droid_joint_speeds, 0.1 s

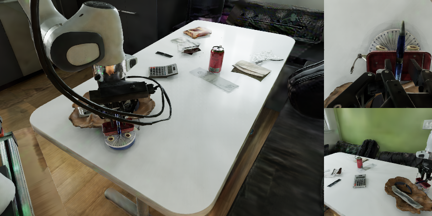R joints 9 2 -1 -162 5 166 -67, 366 49 94, 0 0 -100, -94 33 0, 32. Camera 176 -471 563, 45 65 -61, 83 -56 0

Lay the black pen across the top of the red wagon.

[-0.01, -0.59, -0.01, -0.02, -0.11, -0.58, 0.10, 0.64]
